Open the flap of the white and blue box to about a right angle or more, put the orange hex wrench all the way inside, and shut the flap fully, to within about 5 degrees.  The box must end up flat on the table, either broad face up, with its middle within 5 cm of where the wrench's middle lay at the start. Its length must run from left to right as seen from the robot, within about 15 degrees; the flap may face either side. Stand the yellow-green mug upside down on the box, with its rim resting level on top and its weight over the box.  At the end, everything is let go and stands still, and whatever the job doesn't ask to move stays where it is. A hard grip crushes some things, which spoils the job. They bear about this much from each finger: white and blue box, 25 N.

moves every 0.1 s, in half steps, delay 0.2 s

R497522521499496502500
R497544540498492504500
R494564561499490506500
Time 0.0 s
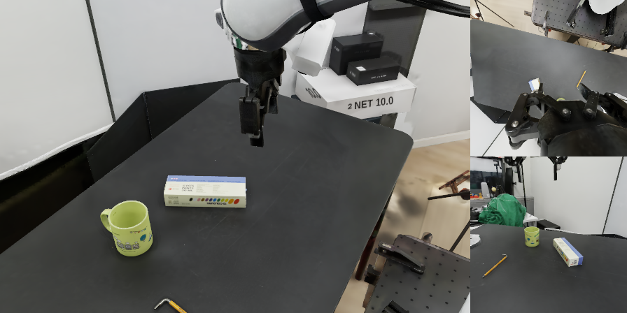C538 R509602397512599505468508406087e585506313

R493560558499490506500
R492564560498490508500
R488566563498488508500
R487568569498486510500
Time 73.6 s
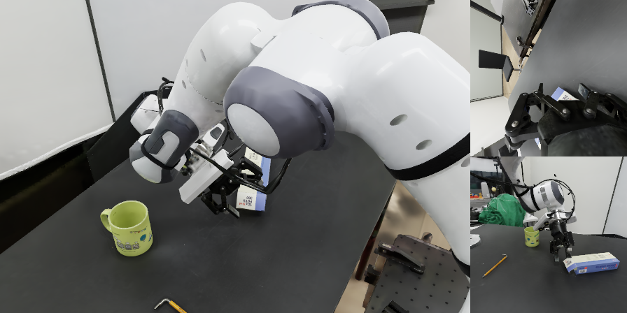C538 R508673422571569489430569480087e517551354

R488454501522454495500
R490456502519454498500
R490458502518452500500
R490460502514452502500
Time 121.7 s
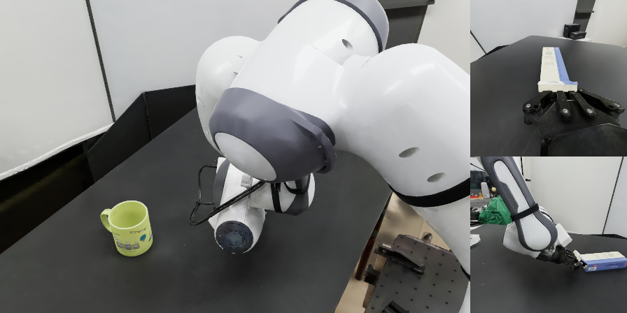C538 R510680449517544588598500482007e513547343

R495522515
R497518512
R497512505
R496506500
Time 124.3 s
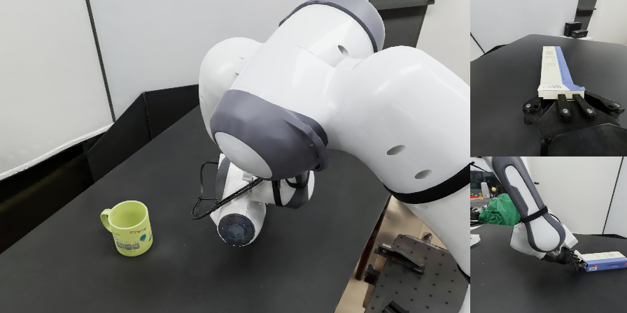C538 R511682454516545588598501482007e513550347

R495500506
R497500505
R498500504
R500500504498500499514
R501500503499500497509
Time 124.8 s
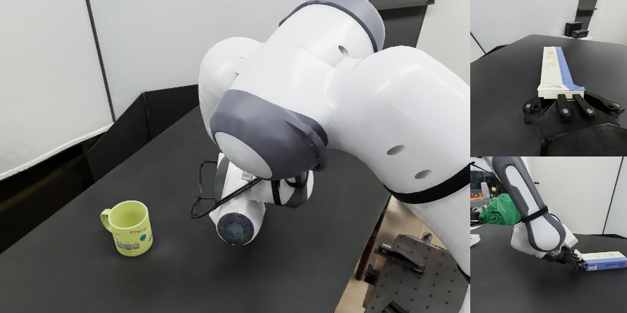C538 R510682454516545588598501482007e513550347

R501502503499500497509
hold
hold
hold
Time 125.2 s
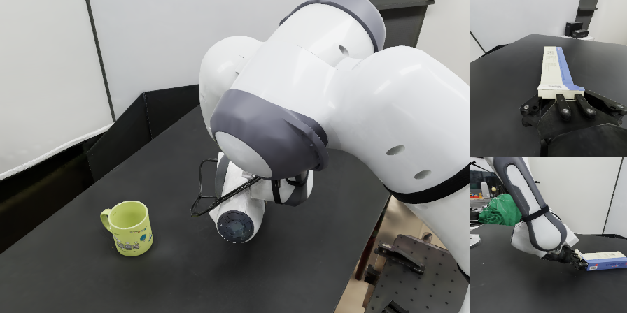C538 R510681455515546588598501482017e513550347

hold
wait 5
R499500488
R497498479
R495496469
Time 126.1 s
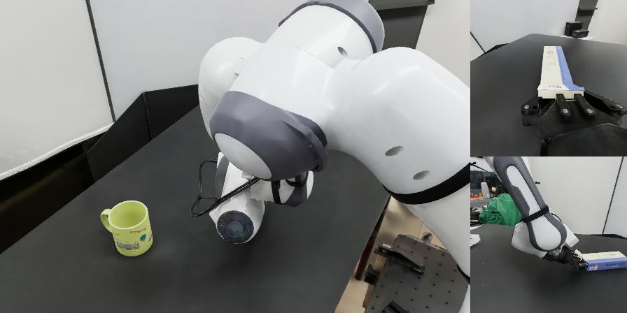C538 R510682455516546588598500482016e513550347

R493496459
R491488445
R491480438
R492470437
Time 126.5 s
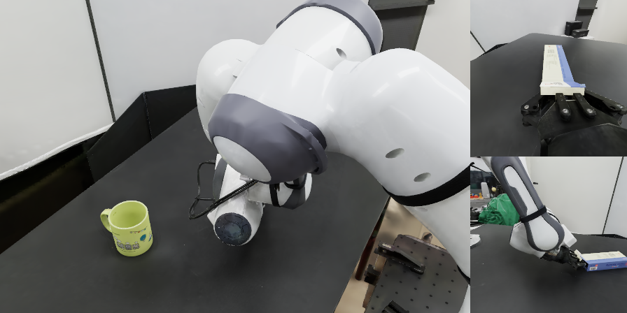C538 R509682453516546587598500482016e512550346

R494464442
R500458449
R504458458
R509460462
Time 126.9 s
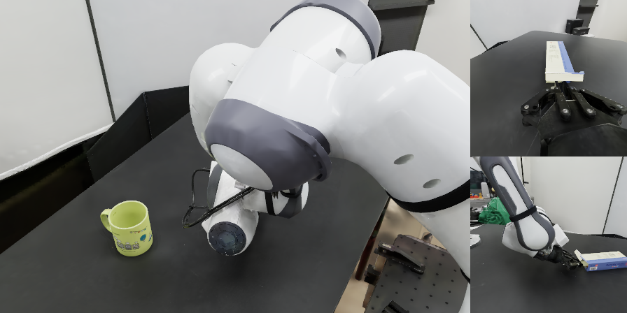C538 R506682446515547587598500483016e511549342

R510462465
R509464467
R507466466
R505468469
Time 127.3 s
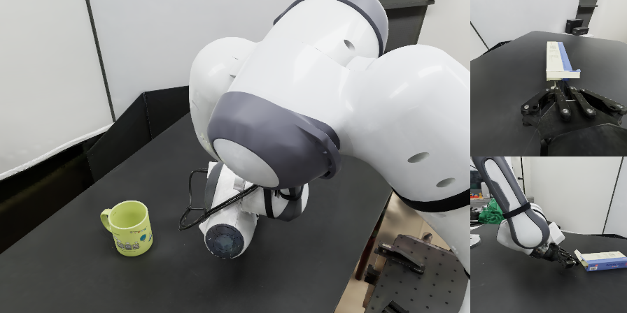C538 R505680443515548587598500482016e512546340

R507470475
R509472480
R510474483
R512474484
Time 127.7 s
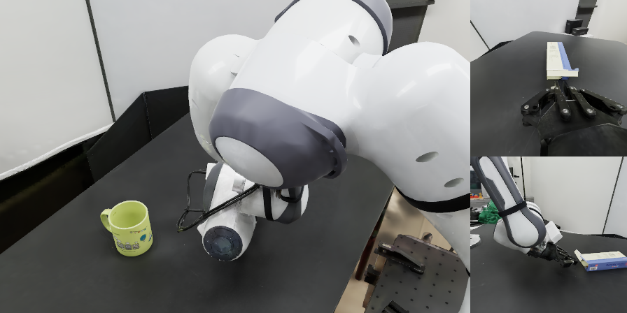C538 R504679441515548587598500482016e513544338

R512474484
R508478484
R504484486
R500492491
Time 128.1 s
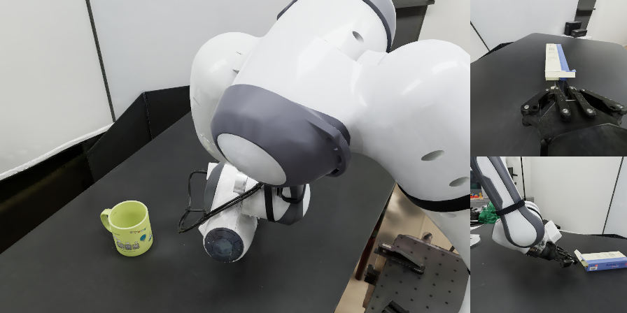C538 R506678440516546587598500482016e513543338

hold
hold
R500504504
R500504504
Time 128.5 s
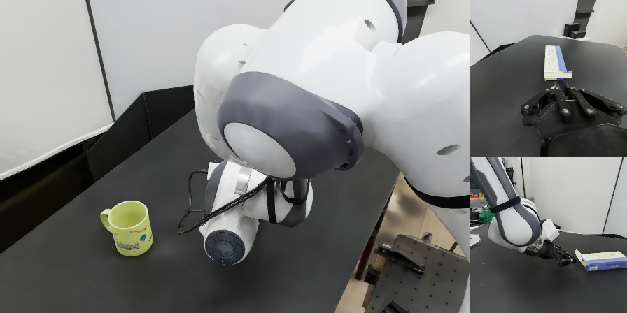C538 R506676438516546588598500482016e515541337

R500504504
R500506504
R500506504
R500504504
R500504504
R500506504
R496496498490508493509
R494488493479518488509
R486480487467522485506
R476472480459522488500
R474464479453520491500
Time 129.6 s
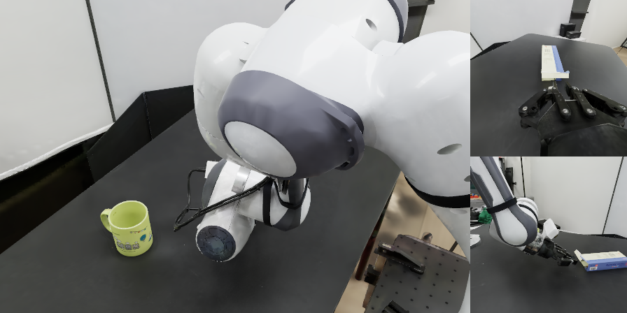C538 R507675438524547585597494476025e515540337

R476462480449518496500
R478460485448514502500
R480456491446510506500
R485456500448506511500
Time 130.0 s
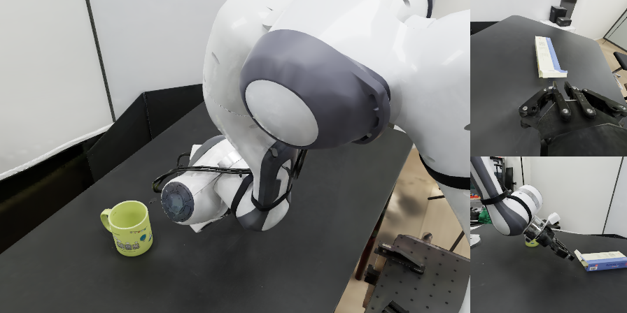C538 R505671435539561569592480465024e521534340

R488456507449504516500
R490458517452500522500
R491460524455498525500
R492466532459492531500
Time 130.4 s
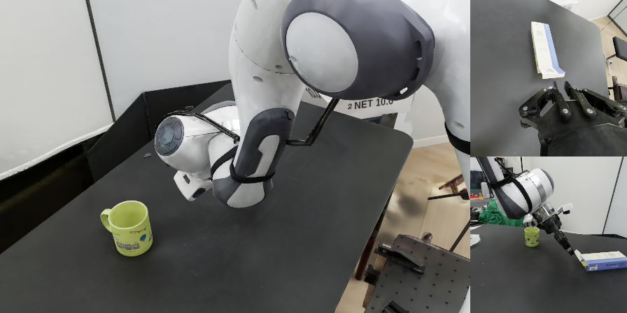C538 R505665435540580544590474466024e533527346

R489472537463490536500
R489480541470486541500
R490488546476484546500
R492504556485484542500
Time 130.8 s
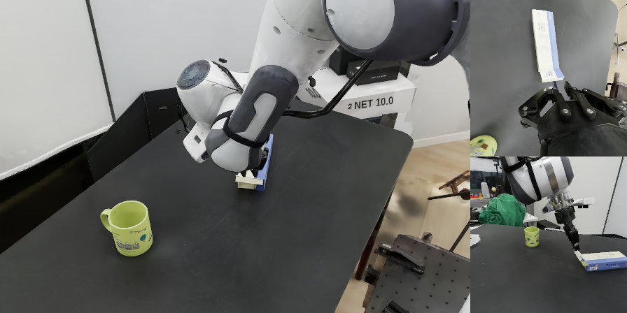C538 R506661439529592528594479472024e541524352

R495520566492486536500
R492540545497490525500
R482560525501492516500
R473570496502496510500
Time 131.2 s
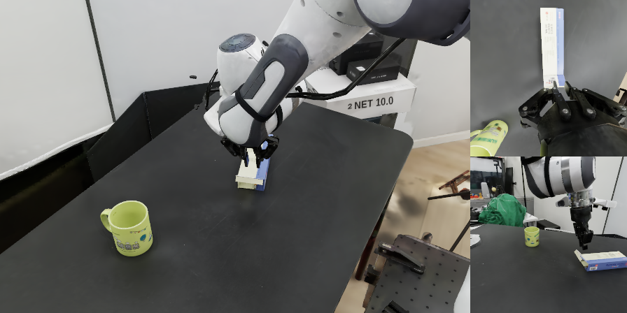C538 R508661447510598519598494479024e549524358

R466572478504496506500
R469570472504498506500
R476568471505500504500
R482568481505502503500
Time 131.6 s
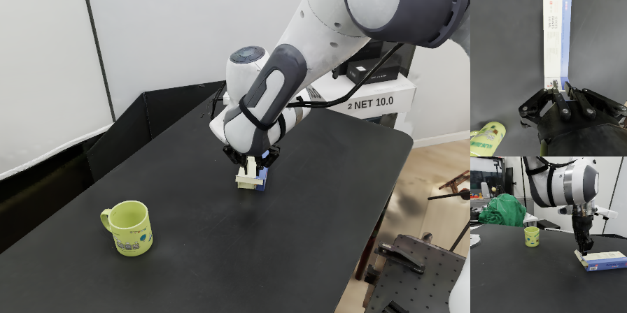C538 R507669446506598518598498482024e549528362

R487564490505502503500
R491550500508500502500
R496540514508500502500
R497534525508500502500
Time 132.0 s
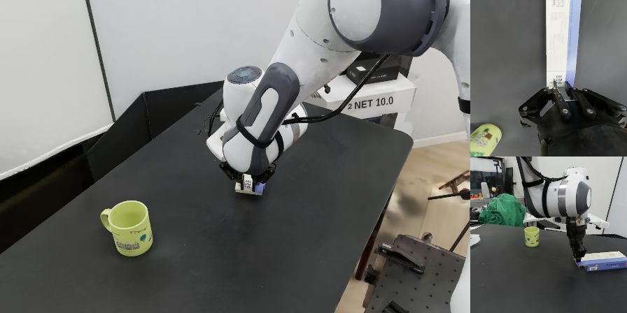C538 R505678442505599516598499482024e546531365

R495526529508500502500
R495520535508500502500
R496516538508500502500
R496514536508500502500
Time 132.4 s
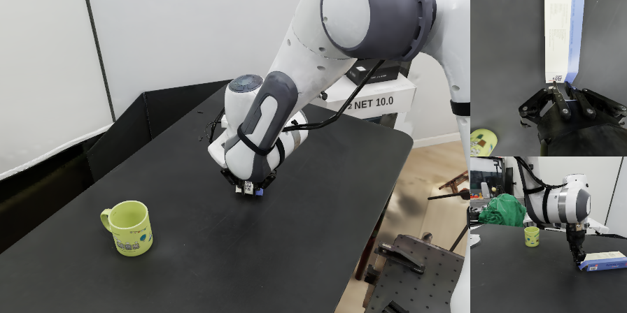C538 R505682442505599516598499481024e545534367

R498514537508500502500
R499514535508498502500
R497514534506498501500
R497512530506498501500
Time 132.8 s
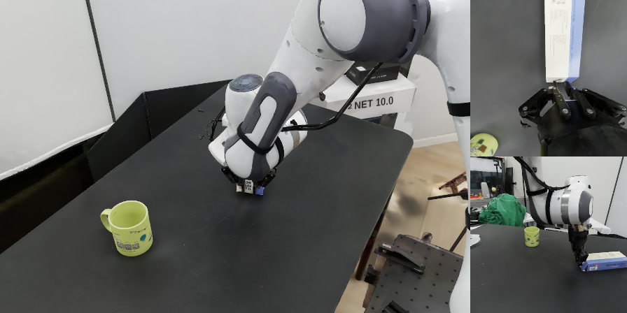C538 R505682445504598517598499480024e545535368

R495512524506496501500
R494510517506496501500
R493510514504496500500
R493508514504496500500
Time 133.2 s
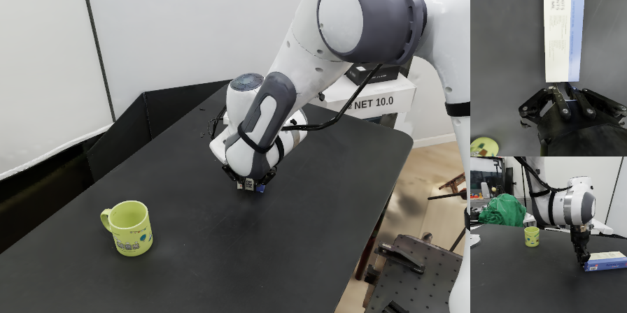C538 R506683448504598518598499480024e545536369

R494508513504496500500
R495508511
R496508509
R498506508
